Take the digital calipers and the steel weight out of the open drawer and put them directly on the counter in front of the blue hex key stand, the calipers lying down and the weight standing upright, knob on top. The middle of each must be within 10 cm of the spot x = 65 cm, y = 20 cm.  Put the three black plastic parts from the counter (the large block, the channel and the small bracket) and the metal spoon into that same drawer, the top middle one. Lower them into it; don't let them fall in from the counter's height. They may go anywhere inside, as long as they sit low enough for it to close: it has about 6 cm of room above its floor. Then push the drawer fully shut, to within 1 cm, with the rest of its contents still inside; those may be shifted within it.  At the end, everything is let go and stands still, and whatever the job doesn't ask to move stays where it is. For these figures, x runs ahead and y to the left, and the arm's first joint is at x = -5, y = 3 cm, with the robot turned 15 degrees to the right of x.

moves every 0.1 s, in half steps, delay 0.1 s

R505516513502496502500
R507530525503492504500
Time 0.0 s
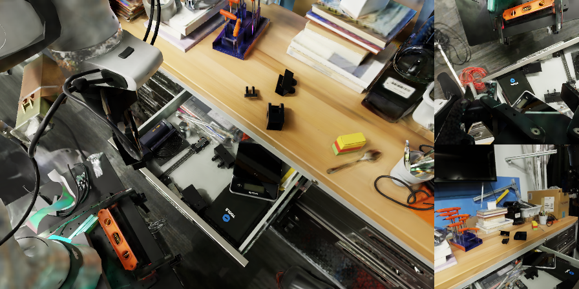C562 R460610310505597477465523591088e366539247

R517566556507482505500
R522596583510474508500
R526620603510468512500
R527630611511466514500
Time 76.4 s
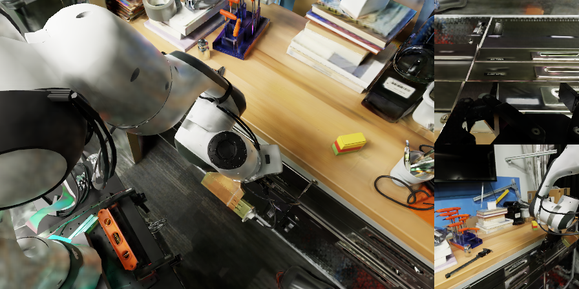C562 R522690331525594524426502567086e446543292

R486498501
R490498500
R496496499
hold
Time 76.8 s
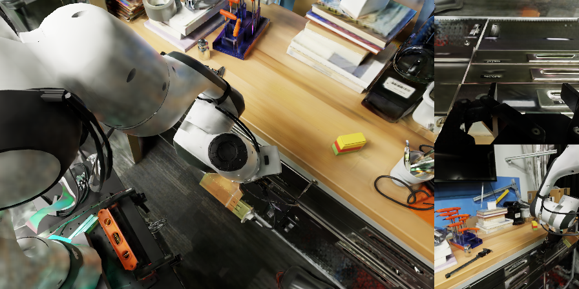C562 R520690331523594525426500567088e445543292

hold
hold
R504502499
R504502499
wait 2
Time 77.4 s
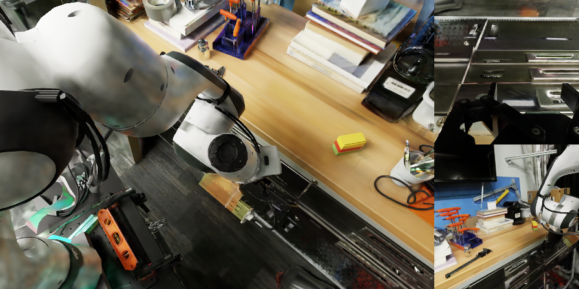C562 R520690331523594526426500567088e445542292

hold
hold
hold
hold
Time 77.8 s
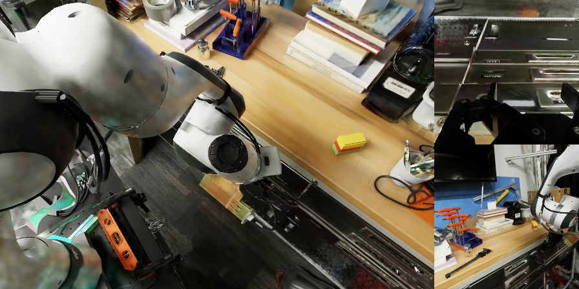C562 R520690331523594526425500566088e445542291

hold
hold
hold
hold
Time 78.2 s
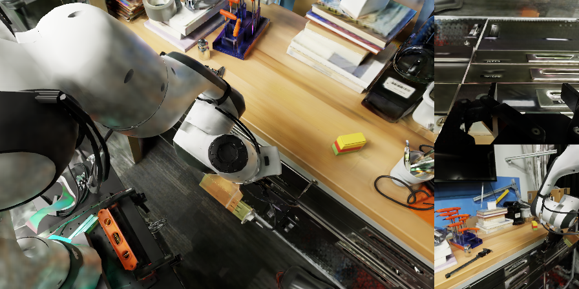C562 R520690331523594526425500566088e445542291

hold
hold
hold
hold
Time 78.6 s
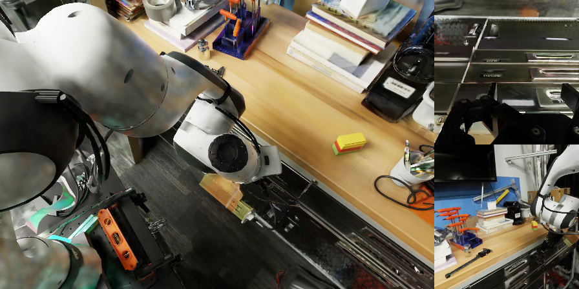C562 R520689331523594526425500566088e445542291

hold
hold
hold
hold
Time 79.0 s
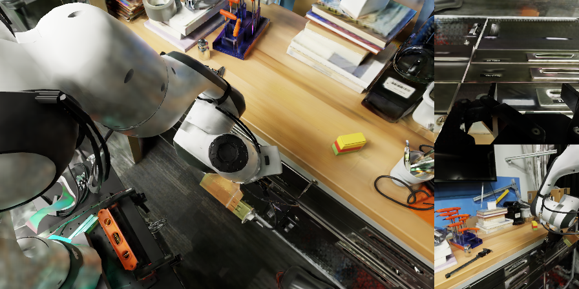C562 R521689331523594526425500566088e445542291

done
